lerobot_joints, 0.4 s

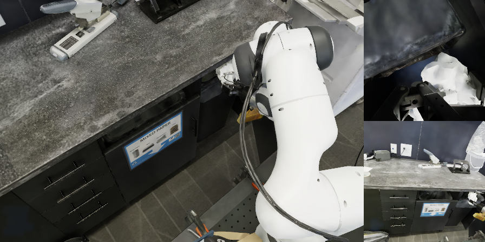R joints -26 66 -16 -105 141 107 -136, 572 -340 -141, 94 3 -33, 11 90 42, 59. Camera 6 334 942, 42 -32 -85, -61 -79 0
{"j1.pos": -26.4, "j2.pos": 66.0, "j3.pos": -16.5, "j4.pos": -105.1, "j5.pos": 140.6, "j6.pos": 107.0, "j7.pos": -135.7, "grip.pos": 67}

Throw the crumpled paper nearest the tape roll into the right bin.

{"j1.pos": -25.9, "j2.pos": 71.5, "j3.pos": -14.2, "j4.pos": -93.1, "j5.pos": 148.4, "j6.pos": 113.8, "j7.pos": -137.0, "grip.pos": 25}
